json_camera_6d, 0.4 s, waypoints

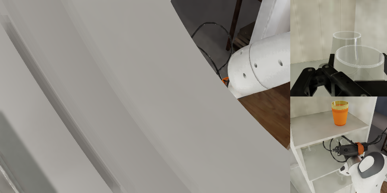R -58 -124 1187, -39 -68 63, 92 -30 25, 75. Camera 931, 0 -63 -77
{"arm": {"position": [-0.058, -0.124, 1.187], "rotation": [-0.018, -0.673, -0.740, 0.922, -0.297, 0.248], "gripper": 0.075}}

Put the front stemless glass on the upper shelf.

{"arm": {"position": [-0.054, -0.128, 1.164], "rotation": [-0.020, -0.670, -0.742, 0.923, -0.298, 0.244], "gripper": 0.035}}
